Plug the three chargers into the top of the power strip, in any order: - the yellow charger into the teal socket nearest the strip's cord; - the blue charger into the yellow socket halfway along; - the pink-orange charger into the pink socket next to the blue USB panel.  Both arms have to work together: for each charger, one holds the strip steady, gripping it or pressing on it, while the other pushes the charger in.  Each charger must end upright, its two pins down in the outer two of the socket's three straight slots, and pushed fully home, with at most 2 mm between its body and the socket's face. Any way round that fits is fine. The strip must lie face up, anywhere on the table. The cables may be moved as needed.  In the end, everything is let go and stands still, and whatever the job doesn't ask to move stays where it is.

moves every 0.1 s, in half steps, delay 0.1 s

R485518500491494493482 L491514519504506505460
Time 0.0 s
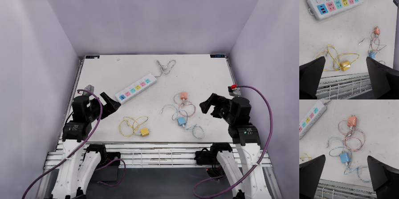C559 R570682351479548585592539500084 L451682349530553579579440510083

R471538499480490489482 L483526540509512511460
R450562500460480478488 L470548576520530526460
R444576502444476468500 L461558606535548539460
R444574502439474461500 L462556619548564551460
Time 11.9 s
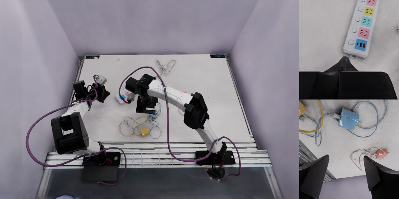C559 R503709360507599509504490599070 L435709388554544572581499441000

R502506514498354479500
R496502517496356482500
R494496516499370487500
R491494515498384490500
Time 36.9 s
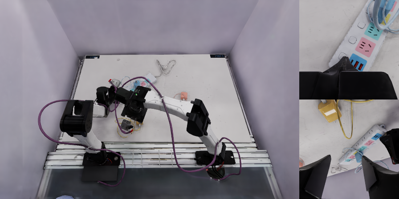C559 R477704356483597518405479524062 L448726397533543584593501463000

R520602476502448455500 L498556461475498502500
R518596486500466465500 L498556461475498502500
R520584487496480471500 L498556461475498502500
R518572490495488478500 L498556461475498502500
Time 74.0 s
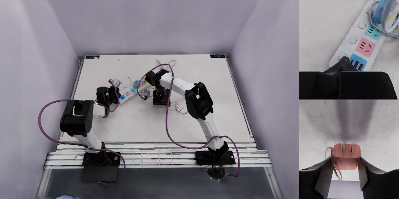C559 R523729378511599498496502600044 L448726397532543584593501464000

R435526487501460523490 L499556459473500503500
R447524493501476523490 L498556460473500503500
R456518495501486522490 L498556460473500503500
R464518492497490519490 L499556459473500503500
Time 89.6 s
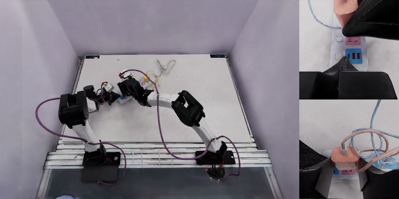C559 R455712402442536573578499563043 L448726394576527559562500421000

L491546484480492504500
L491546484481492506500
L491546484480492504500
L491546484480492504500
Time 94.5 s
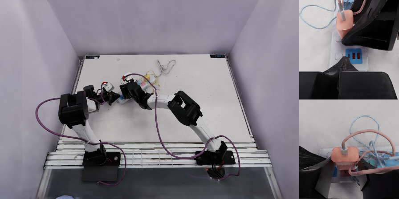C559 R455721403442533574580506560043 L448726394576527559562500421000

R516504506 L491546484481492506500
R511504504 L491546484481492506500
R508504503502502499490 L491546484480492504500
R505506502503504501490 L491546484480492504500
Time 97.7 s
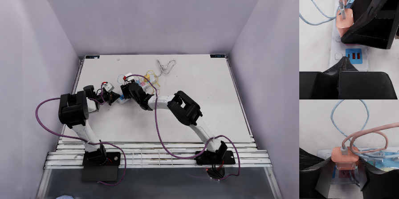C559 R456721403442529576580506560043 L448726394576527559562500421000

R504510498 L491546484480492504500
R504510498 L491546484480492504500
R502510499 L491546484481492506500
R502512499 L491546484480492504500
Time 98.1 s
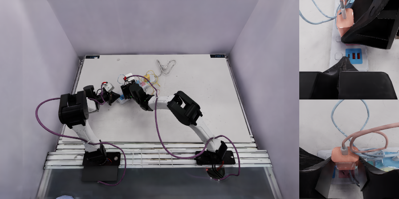C559 R456721403441528576580506560043 L448726394576527559562500421000

R502512499 L491546484480492504500
R502512499 L491546484480492504500
R502512499 L491546484481492506500
R502510499 L491546484480492504500
R500506496495500493490 L491546484480492504500
R499502492489500490490 L491546484480492504500
R495504489489500490490 L491546484481492506500
R494500485490500491490 L491546484480492504500
R493502483492500492490 L491546484480492504500
R489500481493500494490 L491546484480492504500
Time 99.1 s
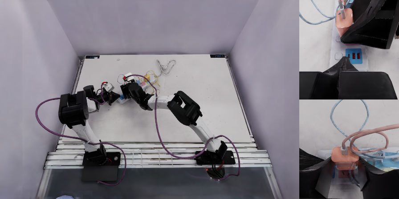C559 R456721404442530576580505559043 L448726394576527559562500421000

R492500486494498496490 L491546484480492504500
R493500490492498497490 L491546484480492504500
R495500493495496498490 L491546484480492504500
R498502494 L491546484480492504500
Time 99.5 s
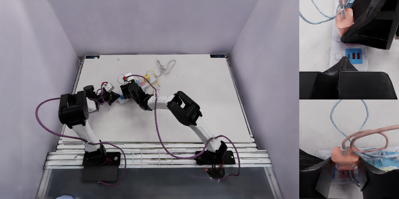C559 R456721404443530577581505558043 L448726394576527559561500421000

R498504494498496501490 L491546484480492504500
R499510494502496504490 L491546484480492504500
R501512493 L491546484480492504500
R499510494 L491546484481492506500
R499512494 L491546484481492506500
R499512494 L491546484480492504500
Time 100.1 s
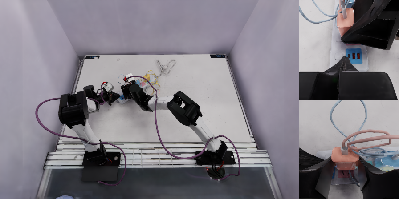C559 R456721403443527577581505558043 L448726394576527559561500421000

R498512494497496497490 L491546484480492504500
R499512494497496497490 L491546484480492504500
R498512494497496497490 L491546484480492504500
R498512494497496497490 L491546484480492504500
R498512494497496497490 L491546484480492504500
R497508493491496493490 L491546484480492504500
R494504492487496490490 L491546484480492504500
R493502488487496490490 L491546484480492504500
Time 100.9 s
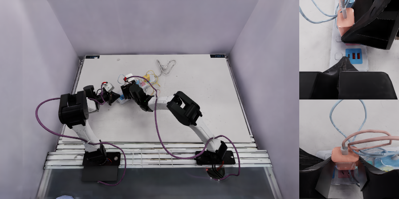C559 R456721403443527577581505558043 L448726394576527559561500421000

R491500484488496492490 L491546484480492504500
R490500482489496496490 L491546484480492504500
R488500481492496497490 L491546484480492504500
R485500480492496497490 L491546484480492504500
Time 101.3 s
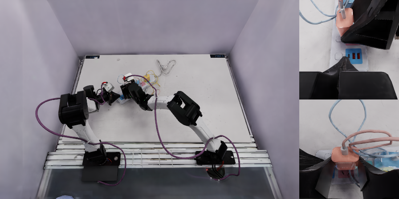C559 R456721404443529577581504558043 L448726394576527559561500421000

R484500479492496497490 L491546484480492504500
R486500482492496497490 L491546484480492504500
R489500485492496497490 L491546484480492504500
R493500488493496499490 L491546484480492504500
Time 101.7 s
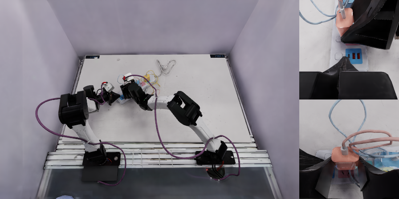C559 R456721404443530577581504558043 L448726394576527559561500421000

R493500490496496500490 L491546484480492504500
R496504491499496503490 L491546484480492504500
R496508491502496506490 L491546484480492504500
R497510488 L491546484480492504500
R495510489 L491546484480492504500
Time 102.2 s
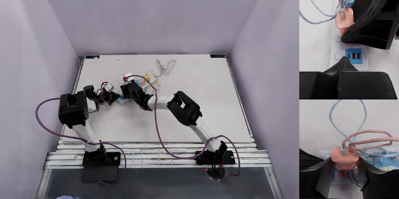C559 R456721404443528577581504558043 L448726394576527559561500421000

R496510491 L491546484481492506500
R496510491 L491546484480492504500
R496512491 L491546484480492504500
R495512489 L491546484480492504500
R496510491 L491546484480492504500
R496510491 L491546484480492504500
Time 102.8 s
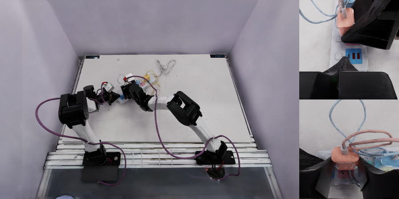C559 R456721403443527577581505558043 L448726394576527559561500421000

R495484489491496495490 L491546484480492504500
R496458486485496491490 L491546484480492504500
R494458485488496492490 L491546484481492506500
R491458484489498494490 L491546484480492504500
R490472482493498499490 L491546484480492504500
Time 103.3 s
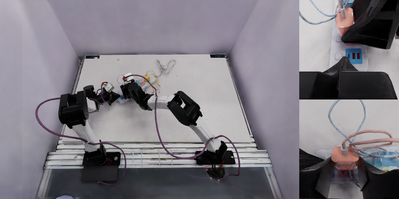C559 R457721403444531577581503558043 L448726394576527559561500421000

R488484483494498502490 L491546484480492504500
R487484486495498504490 L491546484480492504500
R484492483495498504490 L491546484480492504500
R482498479495498504490 L491546484480492504500
R483498481495498504490 L491546484480492504500
R480500480494498502490 L491546484481492506500
R480500478 L491546484480492504500
R484500483 L491546484480492504500
R488500488 L491546484480492504500
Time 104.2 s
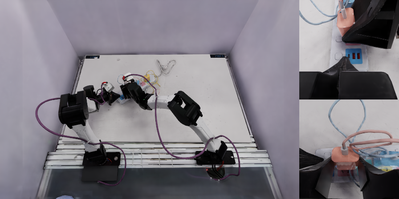C559 R457721403444533576581503558043 L448726394576527559561500421000

R489500490497498503490 L491546484481492506500
R491500493498498505490 L491546484480492504500
R489506490501496508490 L491546484480492504500
R490508487504496509490 L491546484480492504500
R488508488504496509490 L491546484480492504500
R489508490501496506490 L491546484480492504500
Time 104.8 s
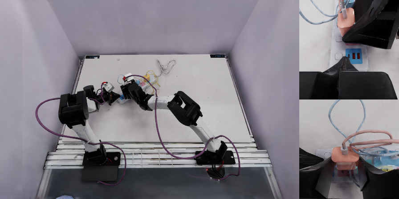C559 R457721403444531577581503558043 L448726394576527559561500421000

R489508490 L491546484480492504500
R489510490 L491546484480492504500
R488508488 L491546484481492506500
R488508488 L491546484480492504500
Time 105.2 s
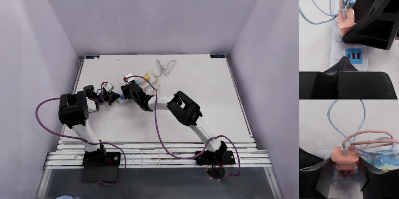C559 R457721403443528577581504558043 L448726394576527559561500421000

R488508488 L491546484480492504500
R488508488 L491546484480492504500
R490508487 L491546484480492504500
R488506488 L491546484480492504500
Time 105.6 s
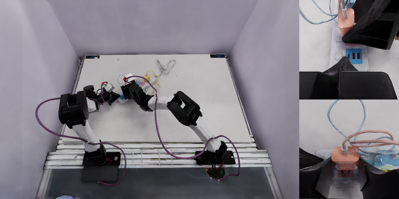C559 R457721403443528577581504558043 L448726394576527559561500421000

R492496492499494498490 L491546484480492504500
R494484496500494496490 L491546484480492504500
R493484494496494491490 L491546484480492504500
R492488492493494490490 L491546484480492504500
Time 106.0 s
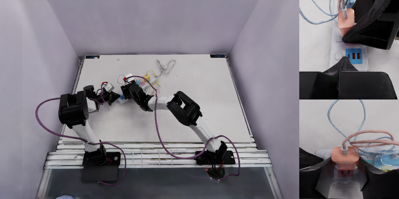C559 R457721403443528577581503559043 L448726394576527559561500421000

R492486492494494492490 L491546484481492506500
R492488492495494493490 L491546484480492504500
R492488492496494495490 L491546484480492504500
R492486492496496495490 L491546484480492504500
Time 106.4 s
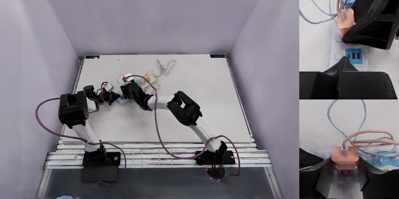C559 R457721403443530577581502559043 L448726394576527559561500421000

R492486492497496497490 L491546484480492504500
R492486492497496497490 L491546484481492506500
R492486492497496497490 L491546484480492504500
R492486492497496497490 L491546484480492504500
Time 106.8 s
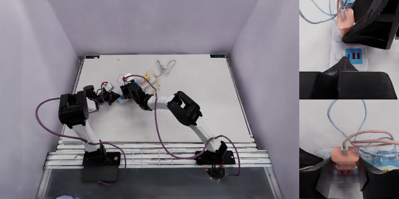C559 R457721403444531577581502559043 L448726394576527559561500421000

R492486492497496497490 L491546484480492504500
R492486492497496497490 L491546484480492504500
R495476493 L491546484480492504500
R500466496499494498490 L491546484480492504500
R498456494 L491546484480492504500
R497446493 L491546484480492504500
R497450493497496499490 L491546484481492506500
R495454493495496498490 L491546484481492506500
R491458493 L491546484480492504500
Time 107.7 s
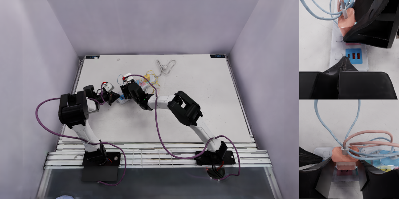C559 R457721403444532576581501559043 L448726394576527559561500421000

R489464494 L491546484480492504500
R489468494 L491546484480492504500
R489472494500496504490 L491546484480492504500
R489474494500496504490 L491546484480492504500
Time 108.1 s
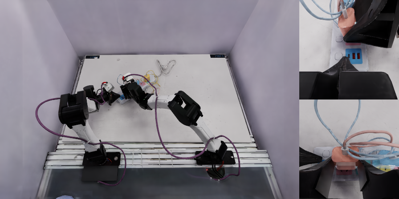C559 R457721403444534576581500559042 L448726394576527559561500421000

R489476494500496504490 L491546484480492504500
R491476493 L491546484480492504500
R490478491 L491546484480492504500
R490478491 L491546484480492504500
R491478493 L491546484480492504500
R491478493 L491546484480492504500
R491478493 L491546484480492504500
R489476494 L491546484480492504500
R491476495 L491546484480492504500
R489476496 L491546484480492504500
R490476498 L491546484480492504500
R490478498 L491546484480492504500
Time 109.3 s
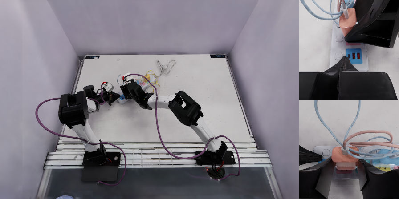C559 R458721403445536575580500559042 L448726394576527559561500421000

R490480498 L491546484480492504500
R489480500502498506490 L491546484480492504500
R490480502502498506490 L491546484480492504500
R492480501502498506490 L491546484480492504500
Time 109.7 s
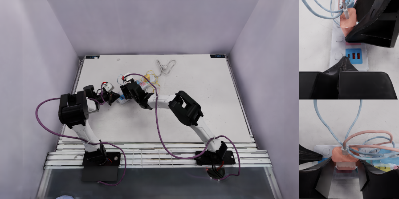C559 R458721402445537575580500560042 L448726394576527559561500421000

R492480501503498507490 L491546484480492504500
R492480501503498507490 L491546484480492504500
R492482501503500507490 L491546484480492504500
R493482503505500507490 L491546484480492504500
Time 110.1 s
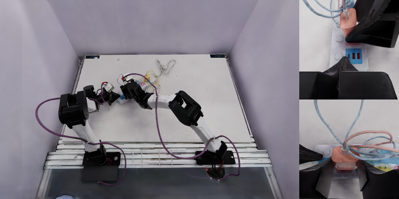C559 R458721402444537574580500560042 L448726394576527559561500421000

R493480503505500507490 L491546484481492506500
R496482506504500505490 L491546484480492504500
R495482504504500505490 L491546484480492504500
R496482506504502505490 L491546484480492504500
